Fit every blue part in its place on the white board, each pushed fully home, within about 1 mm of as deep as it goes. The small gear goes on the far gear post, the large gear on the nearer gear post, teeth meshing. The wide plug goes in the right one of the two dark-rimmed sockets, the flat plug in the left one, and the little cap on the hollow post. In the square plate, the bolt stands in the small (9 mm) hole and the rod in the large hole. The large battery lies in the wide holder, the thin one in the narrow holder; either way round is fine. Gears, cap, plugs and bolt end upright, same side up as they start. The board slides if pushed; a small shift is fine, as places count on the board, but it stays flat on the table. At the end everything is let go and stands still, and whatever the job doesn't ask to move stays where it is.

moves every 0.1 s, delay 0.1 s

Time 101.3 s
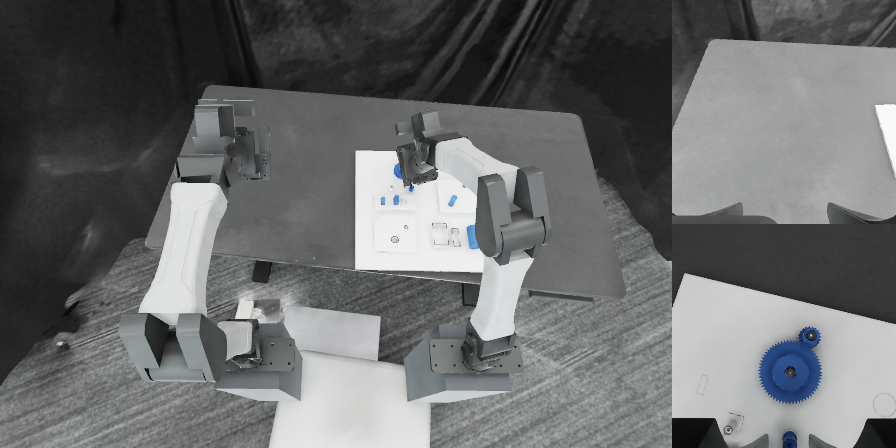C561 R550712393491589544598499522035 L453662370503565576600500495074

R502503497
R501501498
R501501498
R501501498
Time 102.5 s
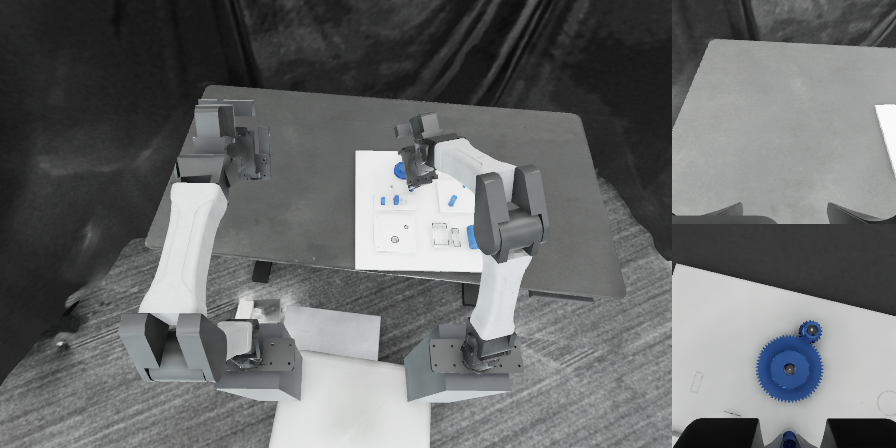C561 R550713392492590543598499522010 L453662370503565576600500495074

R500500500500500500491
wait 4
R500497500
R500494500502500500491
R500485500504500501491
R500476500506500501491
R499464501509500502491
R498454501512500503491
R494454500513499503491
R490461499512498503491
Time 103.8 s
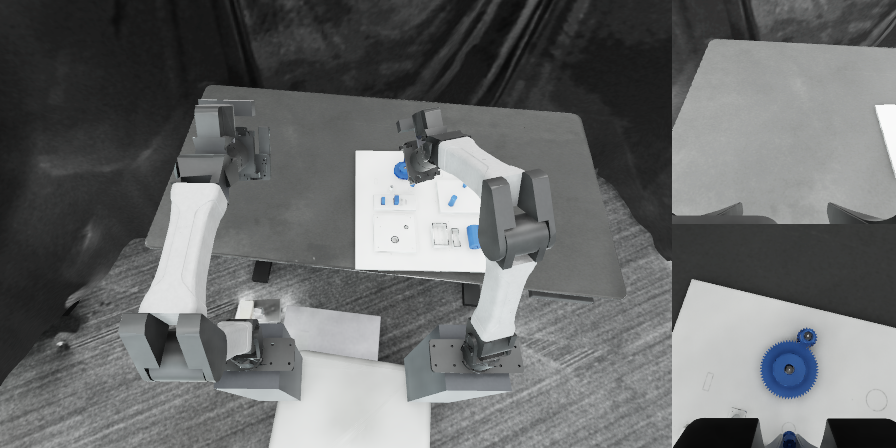C561 R550706393490587548598499522010 L453662370503565576600500495074

R482474498511496503491
R476484498511494503491
R469489497511493503491
R468489499512492504491
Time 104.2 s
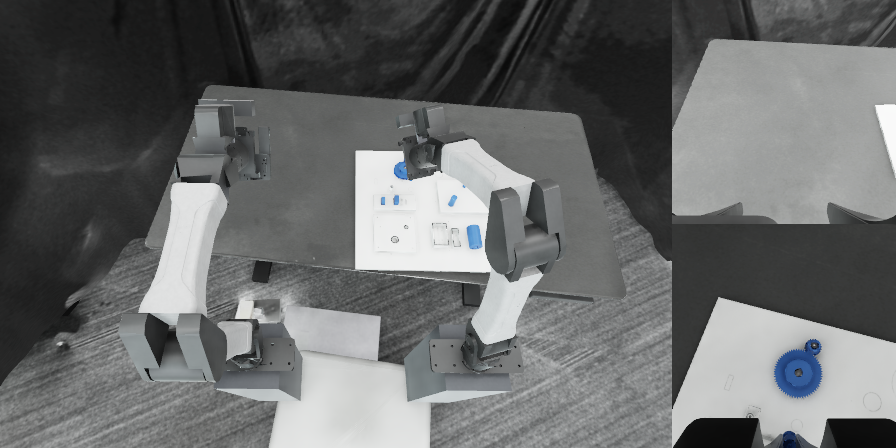C561 R545701391486583554597499526010 L453662370503565576600500495074

R473488503512494504491
R478488505511495504491
R484491505509497503491
R489495504506498502491
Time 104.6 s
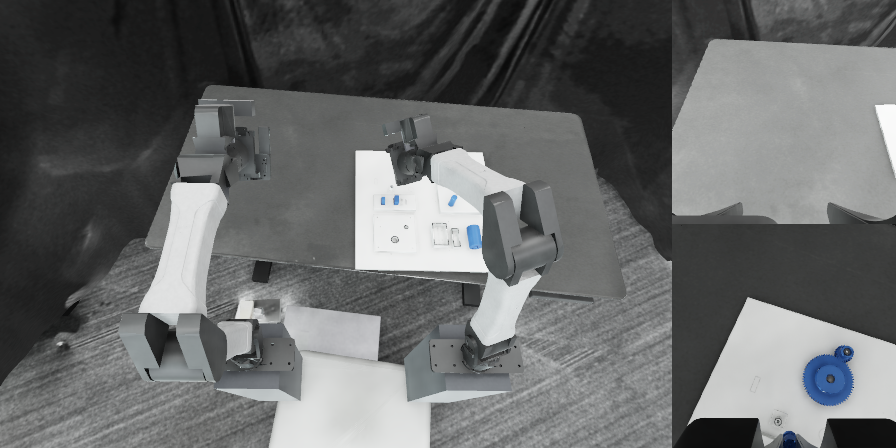C561 R539702391482580558595499531010 L453662370503565576600500495074

R492499502504499501491
R495502502502499500491
R496506501
R496507500
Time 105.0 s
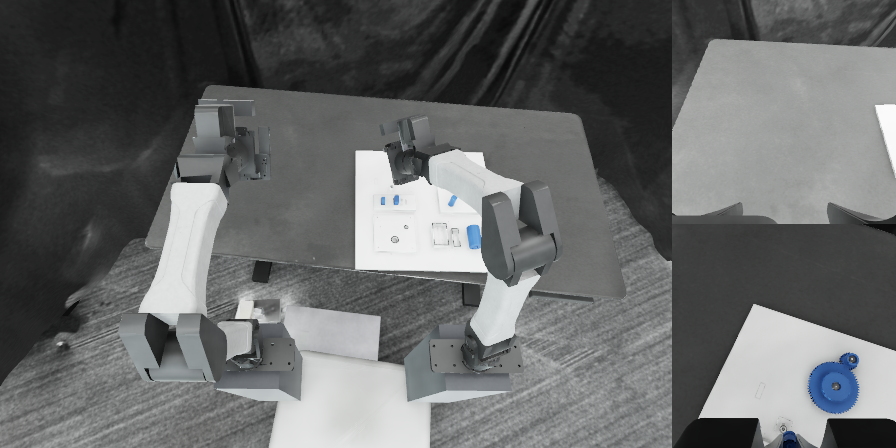C561 R538702392481579559595499532009 L453662370503565576600500495074

R496510499499499500491
R496512499
R496511498
R497509499499499500491
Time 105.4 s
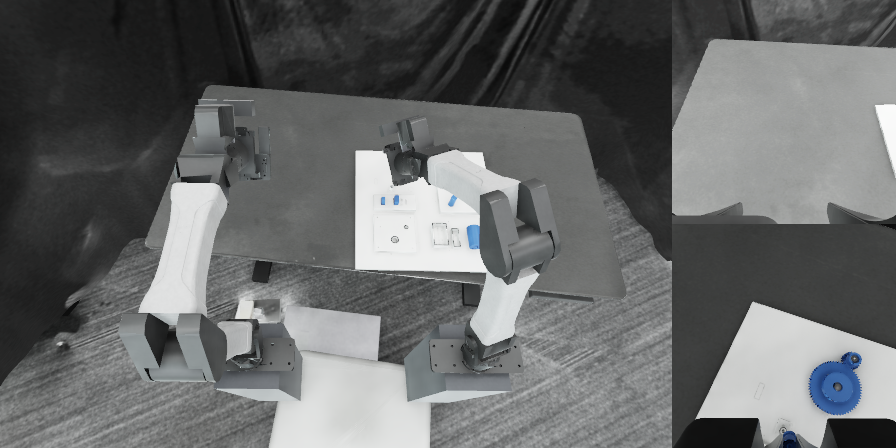C561 R538704392482580558595499532009 L453662370503565576600500495074

R496506499
R496505499
R496504499
R496503500
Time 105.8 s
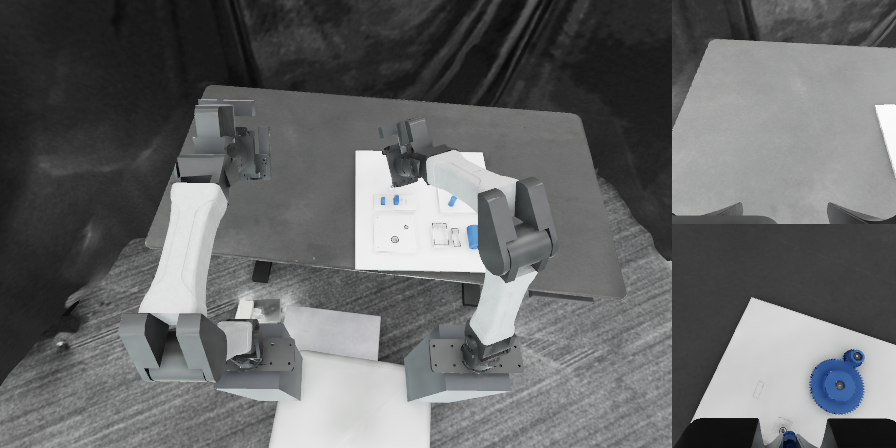C561 R538705392482580557595499532009 L453662370503565576600500495074

R496503500
R497503499
R497503498
R498503498
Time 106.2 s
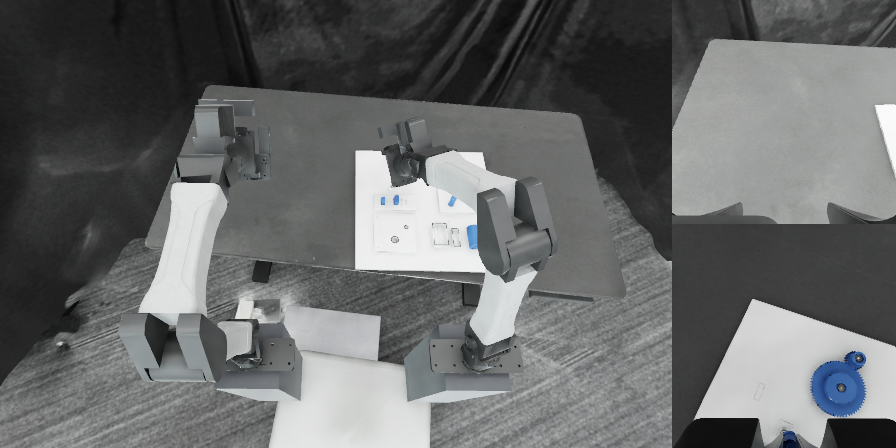C561 R537706392481580558595499532009 L453662370503565576600500495074

hold
hold
hold
hold
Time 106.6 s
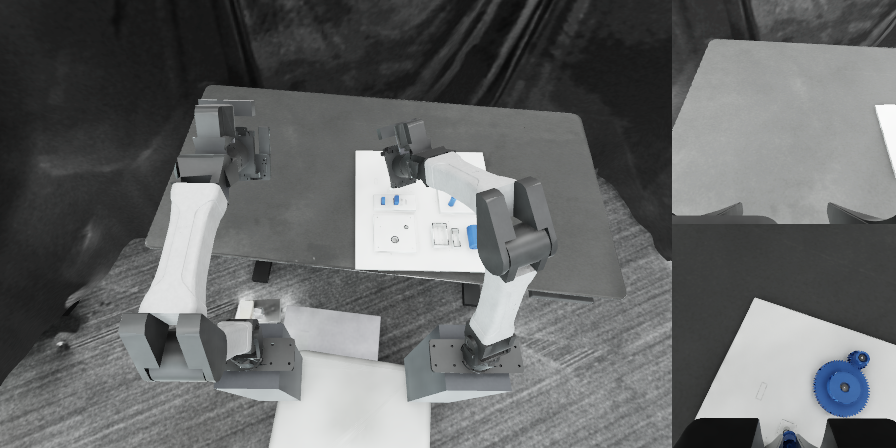C561 R537706392481579558595499533009 L453662370503565576600500495074

hold
R500503499499500499491
R499506498498500499491
R499506498
R499506498
R500504499498500499491
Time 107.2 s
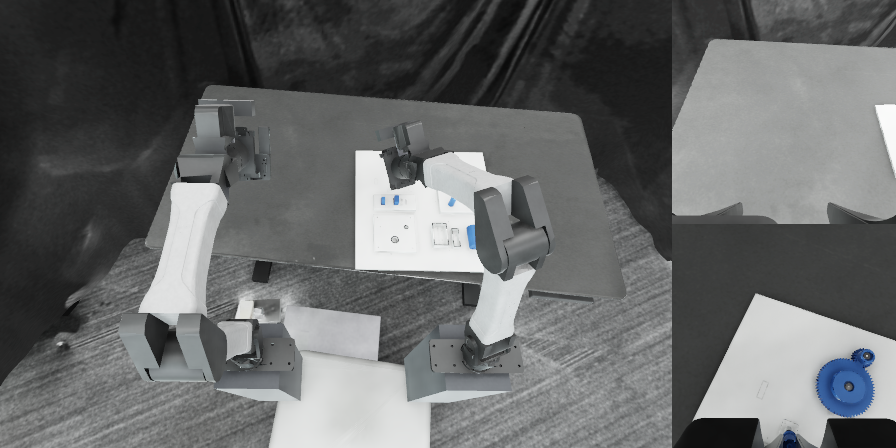C561 R537708392481580556594499533009 L453662370503565576600500495074

R500505500
R500505500
R500505500
R501507500498500499491
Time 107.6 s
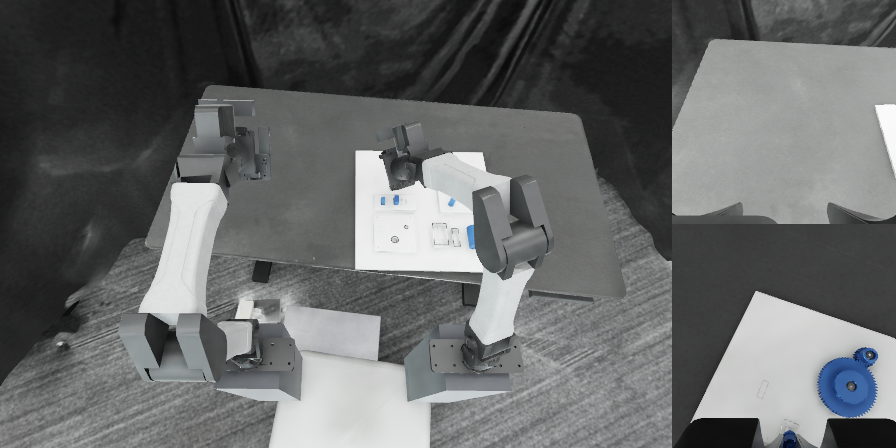C561 R536708392481580556594499533009 L453662370503565576600500495074

R501507499
R501504498
R501502497
R501502497
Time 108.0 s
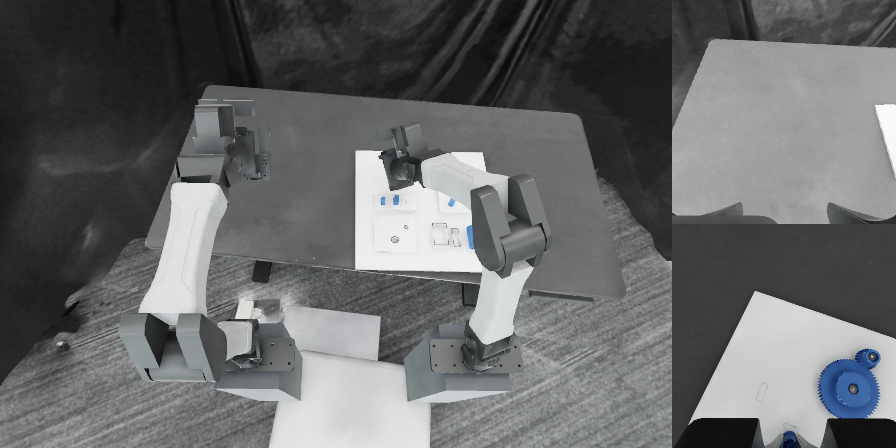C561 R536709392481581556594499533009 L453662370503565576600500495074

R501503497
R501502497
R501502497
R501502498
R501502497
R501502497
R501502497
R501502498
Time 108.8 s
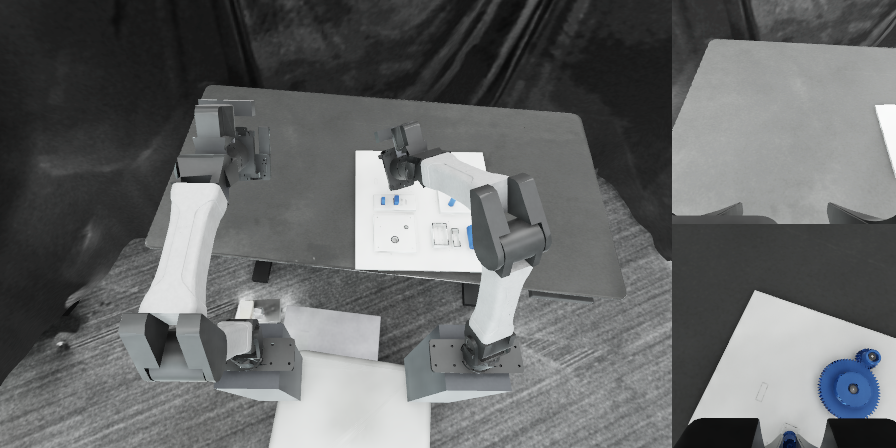C561 R536709392481581556594499533009 L453662370503565576600500495074

R501502498
R501502498
R501502498
R501502498
R501502498
R501502498
R501502498
R501502498
R501502498
R501502498
R501502498
R501502498
R501502498
R501502498496500498491
R501502499493500497491
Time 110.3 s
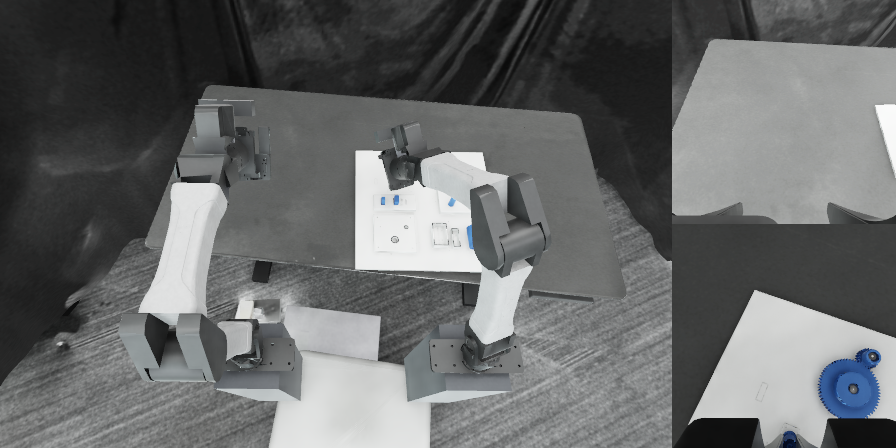C561 R536709392482581555594499533009 L453662370503565576600500495074

R500502499491500497491
R500502500490500496491
R500502500491500497491
R500501500491500497491
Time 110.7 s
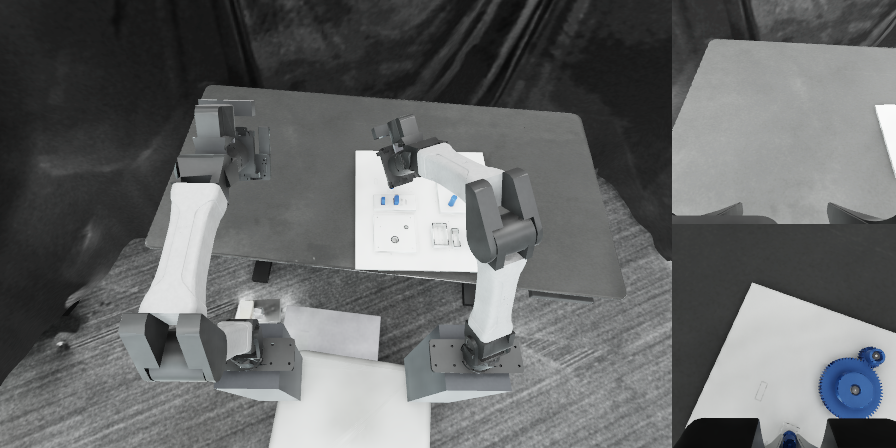C561 R536710392485587546594499533009 L453662370503565576600500495074

R500501500494500498491
R500500500497500499491
hold
hold
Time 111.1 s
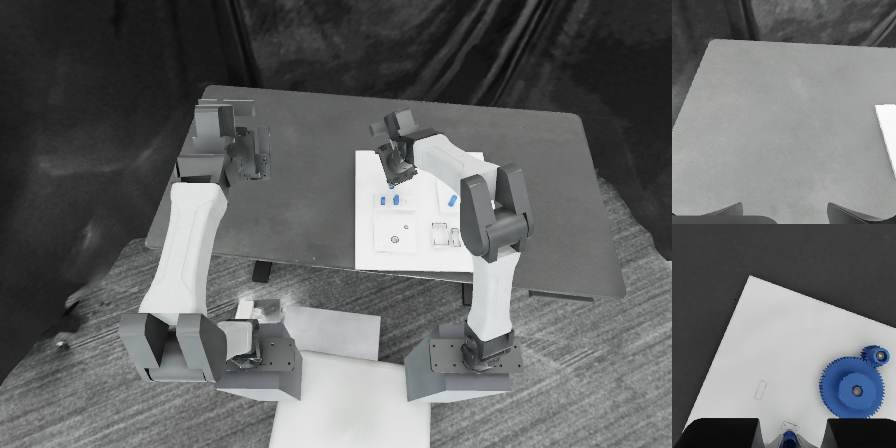C561 R536710392486590542594499533009 L453662370503565576600500495074

hold
R498493508504500501491
R496486516508500502491
R496485517508501502524
R495484518509501503524
R495481518509500503522
R494476521512500504500
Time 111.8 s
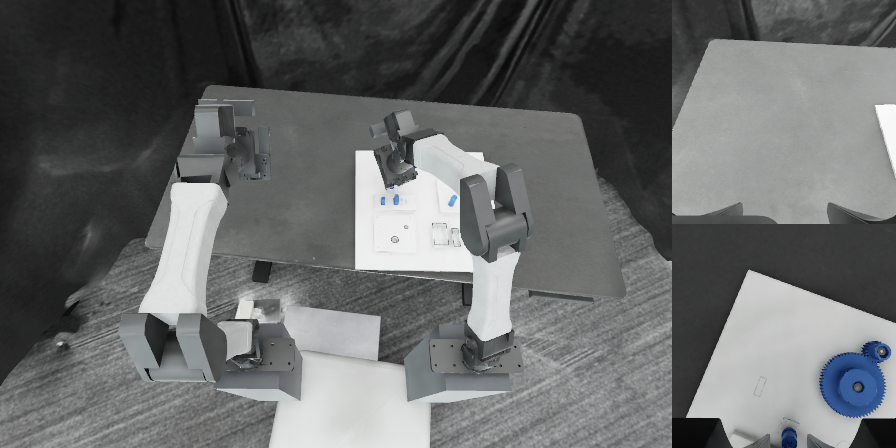C561 R537711391487591540594499533034 L453662370503565576600500495074

R493466523514500505500
R493457524517500506500
R495447524519501506500
R496437525522501507500
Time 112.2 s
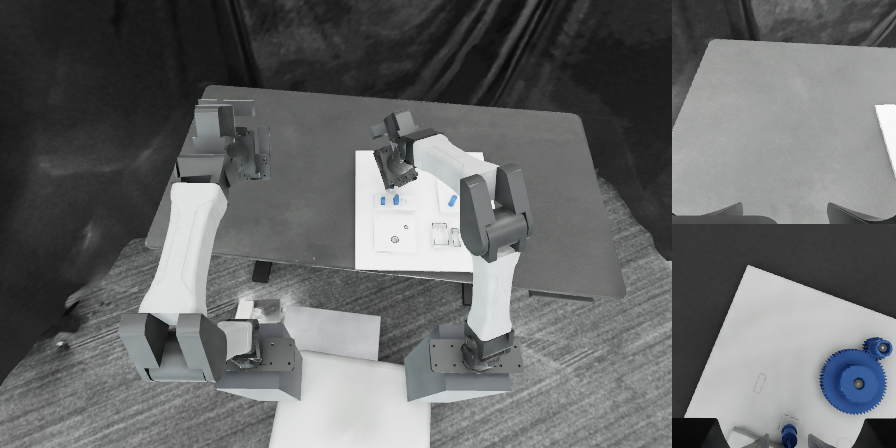C561 R537710391487591540594499533033 L453662370503565576600500495074

R506435524523504507500
R515440522522506507500
R528453520520509506500
R538463521519511505500
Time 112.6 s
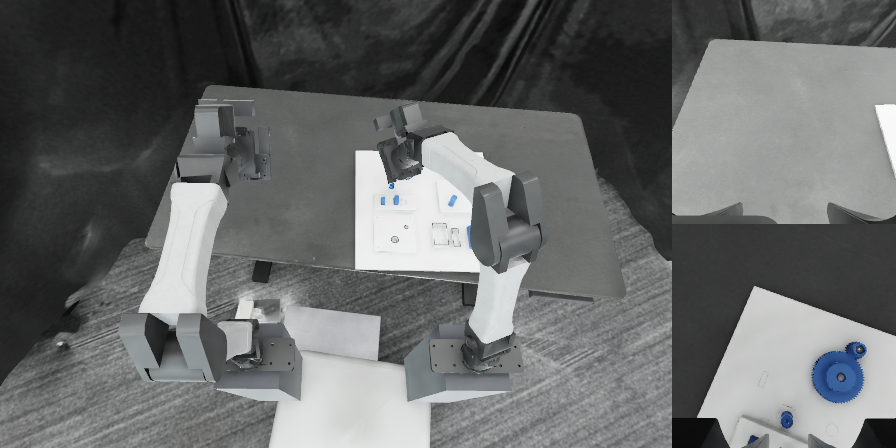C561 R540700390486587547595499531033 L453662370503565576600500495074

R532467522518510505500
R532466523519510504500
R533463525520511504500
R538462524521512504500
